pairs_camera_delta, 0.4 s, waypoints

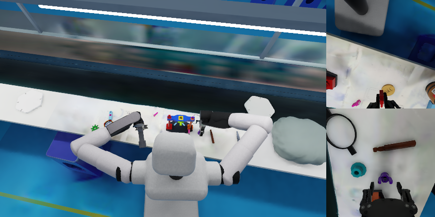R 283 167 1310, 3 48 88, -9 88 -48, 58. L -151 152 1256, -1 33 95, -98 16 -6, 10. Camera 1297, -2 -47 -88

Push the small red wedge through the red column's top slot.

R: position x=+0 y=+0 z=+0 rotation rx=+0.1 ry=+0.0 rz=+0.0 grip=+1 | L: position x=+99 y=-5 z=-60 rotation rx=+1.0 ry=+3.6 rz=+6.5 grip=-10
